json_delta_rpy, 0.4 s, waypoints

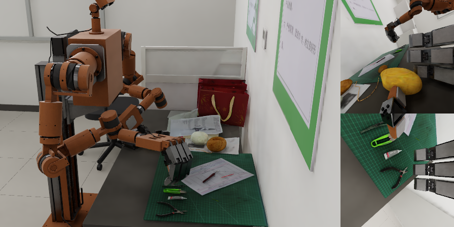R 383 -377 105, 0 -1 -100, -14 99 -1, 54, tips -134 -49 134, -154 -111 132, -132 -141 130, -108 -166 117. L 192 97 34, 88 -46 -12, -41 -87 28, 38, tips -131 60 130, -145 116 125, -107 130 125, -83 155 114. Camera 517 -1776 866, -10 93 -34, 99 10 0

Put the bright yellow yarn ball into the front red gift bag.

{"right": {"position": {"x": 0.2, "y": 0.0, "z": 0.3}, "grip": 0.47, "thumb": {"thumb_x": -0.4, "thumb_y": 0.3, "thumb_z": 0.1}, "index": {"index_x": 0.7, "index_y": 0.5, "index_z": 0.1}, "middle": {"middle_x": 0.4, "middle_y": 0.3, "middle_z": 0.1}, "ring": {"ring_x": 0.7, "ring_y": 0.6, "ring_z": 0.1}}, "left": {"position": {"x": -0.1, "y": -0.4, "z": 10.3}, "rotation": {"roll": -0.2, "pitch": 0.0, "yaw": 0.0}, "grip": 0.31, "thumb": {"thumb_x": -0.2, "thumb_y": -0.1, "thumb_z": 0.0}}}
